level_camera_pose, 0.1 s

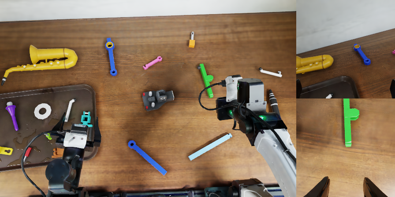R 251 767 283, -8 83 55, 99 0 14, 37. L -203 708 207, 6 9 99, 97 22 -7, 93. Camera 890, 0 93 36, 100 0 0
R563692321492583555599500514037 L449677302506509599597522493093

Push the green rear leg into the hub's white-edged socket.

R562692330495590543599498516036
